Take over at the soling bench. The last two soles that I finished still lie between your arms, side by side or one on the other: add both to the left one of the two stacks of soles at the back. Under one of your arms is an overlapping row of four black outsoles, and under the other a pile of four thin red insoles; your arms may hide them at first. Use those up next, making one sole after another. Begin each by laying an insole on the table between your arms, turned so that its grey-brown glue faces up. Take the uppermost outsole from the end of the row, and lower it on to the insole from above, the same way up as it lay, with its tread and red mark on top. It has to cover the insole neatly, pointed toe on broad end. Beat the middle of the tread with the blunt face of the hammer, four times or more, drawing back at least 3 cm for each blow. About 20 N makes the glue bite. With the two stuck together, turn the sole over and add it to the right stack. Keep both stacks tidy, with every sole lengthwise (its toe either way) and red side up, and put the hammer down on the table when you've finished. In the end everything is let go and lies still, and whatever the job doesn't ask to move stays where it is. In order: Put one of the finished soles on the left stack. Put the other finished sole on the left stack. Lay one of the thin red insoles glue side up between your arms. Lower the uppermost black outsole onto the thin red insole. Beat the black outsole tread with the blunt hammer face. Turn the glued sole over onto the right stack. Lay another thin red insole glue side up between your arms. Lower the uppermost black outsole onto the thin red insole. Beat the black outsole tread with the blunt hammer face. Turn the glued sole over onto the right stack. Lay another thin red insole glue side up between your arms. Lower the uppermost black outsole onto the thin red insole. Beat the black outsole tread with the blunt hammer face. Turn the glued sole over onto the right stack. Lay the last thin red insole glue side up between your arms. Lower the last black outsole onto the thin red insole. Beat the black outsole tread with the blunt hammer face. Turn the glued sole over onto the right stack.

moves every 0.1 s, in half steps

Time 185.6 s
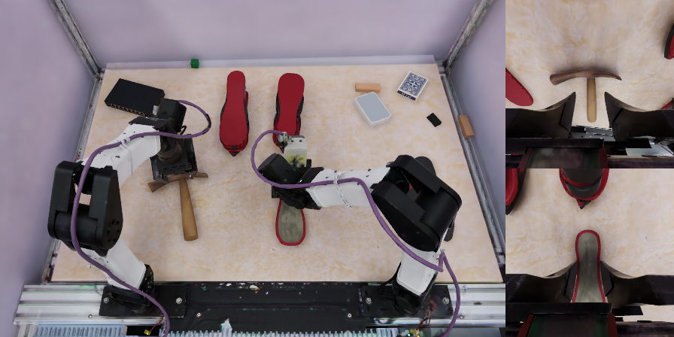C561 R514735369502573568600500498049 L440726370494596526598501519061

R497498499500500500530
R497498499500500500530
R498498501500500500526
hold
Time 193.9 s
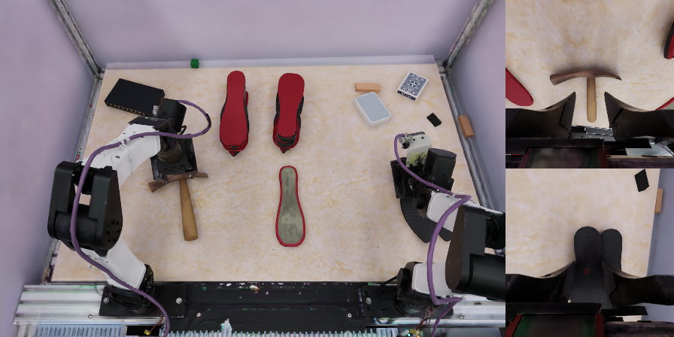C561 R595733370508568573597479509058 L440726370494596526598501519061

R496440501
R495406503
R472390509504500502490
R449394509504502502490
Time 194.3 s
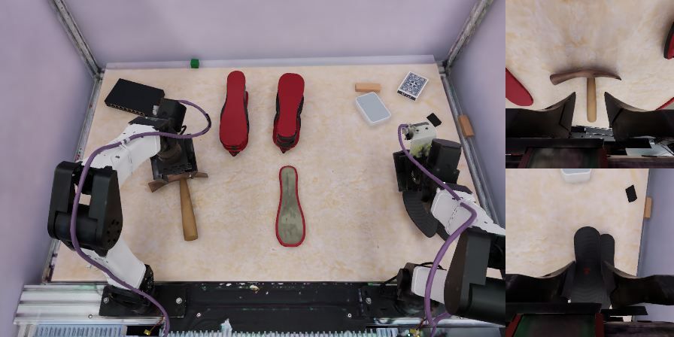C561 R593722371507567574597480509058 L440726370494596526598501519061

R400438496498504508490
R369472485492508513490
R353488483493514514490
R355484490498522516490
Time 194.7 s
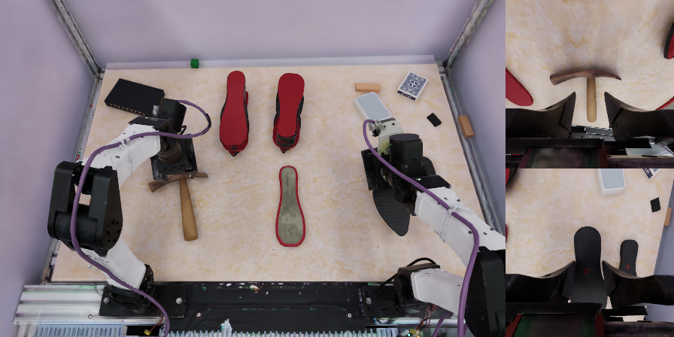C561 R569719369499570571598485516058 L440726370494596526598501519061

R360476501503528515490
R361476507505532516490
R361476510506532517490
R359476511506532517490
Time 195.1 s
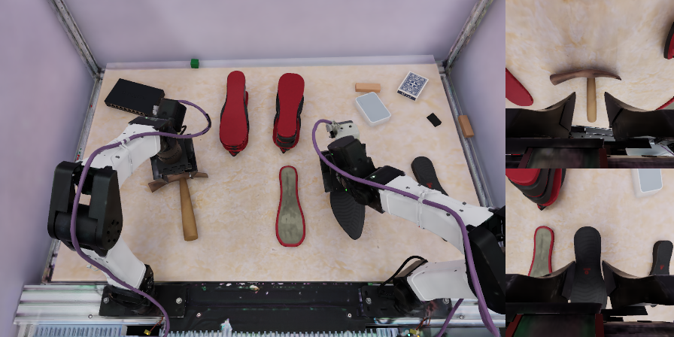C561 R543719368497572569599492513058 L440726370494596526598501519061

R357476512506532517490
R355474511506530517490
R381488511507528515490
R406502509508526512490
